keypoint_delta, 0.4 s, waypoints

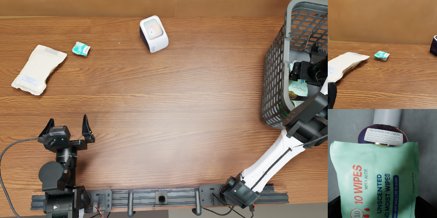R 542 807 377, 0 99 17, 98 3 -21, 68. L -270 712 182, -10 9 99, 99 -3 11, 98. Camera 903, 3 95 30, 100 -3 0

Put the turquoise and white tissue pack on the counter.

R479405476530496530509487535 L500500500
